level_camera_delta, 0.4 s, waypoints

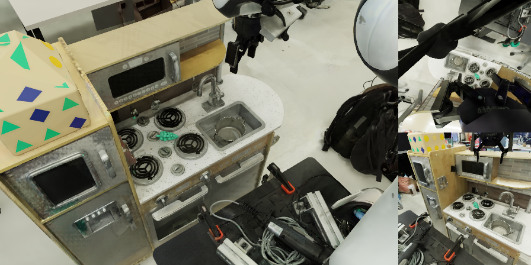R 123 573 709, -1 100 -1, -61 -2 -79, 83. Camera 1006, 0 78 63, 100 0 0

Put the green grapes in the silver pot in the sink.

R400643562523467499500
